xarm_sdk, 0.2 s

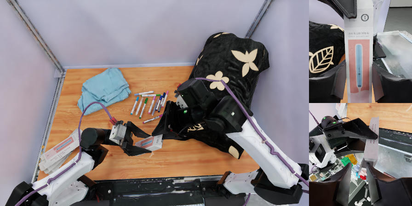R 156 -3 352, 10 69 -72, -13 -71 -69, 28. L 144 30 273, -16 -98 15, -99 16 2, 48. Camera -34 21 902, 49 -2 -87, -2 -100 1
right.set_servo_cartesian([155.9, -3.3, 351.7, -136.2, 1.0, -9.4])
right.set_gripper_position(271)
left.set_servo_cartesian([143.5, 29.8, 273.3, 9.0, -81.6, 71.7])
left.set_gripper_position(461)

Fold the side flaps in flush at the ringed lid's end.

right.set_servo_cartesian([145.2, -6.8, 355.7, -136.4, 1.3, -9.5])
right.set_gripper_position(275)
left.set_servo_cartesian([143.5, 29.8, 273.1, 9.3, -81.6, 71.4])
left.set_gripper_position(357)
